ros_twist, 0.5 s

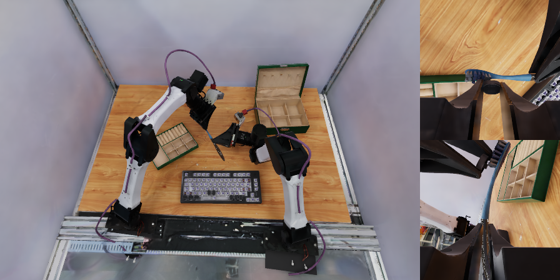R 361 17 98, 14 99 4, 32 -1 -95, 9. L 412 68 125, 10 -43 -90, -66 -70 26, 19. Camera -146 -47 954, 50 9 -86, 13 -99 -3

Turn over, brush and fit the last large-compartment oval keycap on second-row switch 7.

right_twist: {linear: {x: -0.003, y: 0.000, z: -0.001}, angular: {x: 0.00, y: 0.01, z: 0.02}}
right_gripper: {position: 0.000}
left_twist: {linear: {x: -0.094, y: -0.024, z: 0.027}, angular: {x: 0.00, y: -0.03, z: 0.03}}
left_gripper: {position: 0.000}
